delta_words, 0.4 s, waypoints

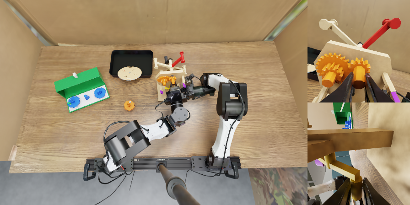R 124 830 336, -97 23 -8, 23 97 2, 15. L 87 684 327, -10 -2 99, 97 -24 9, 16. Camera 893, -1 94 33, 100 1 0

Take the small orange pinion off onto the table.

R right 1 cw 1 close 15 L left 39 down 10 near 45 tipnear 6 tipleft 10 close 15
